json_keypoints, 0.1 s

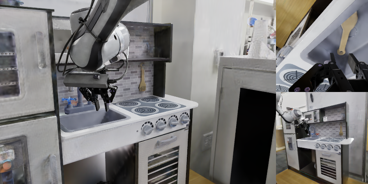R 717 145 49, 25 -27 -93, 73 68 0, 34. Camera -2 473 273, 81 -55 -21, -56 -83 0
{"arm": {"points": [686.5, 178.1, 160.8, 697.0, 127.2, 49.4, 736.3, 163.6, 49.4]}}

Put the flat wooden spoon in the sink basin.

{"arm": {"points": [663.8, 177.1, 183.2, 674.2, 125.3, 72.1, 714.2, 162.2, 72.0]}}
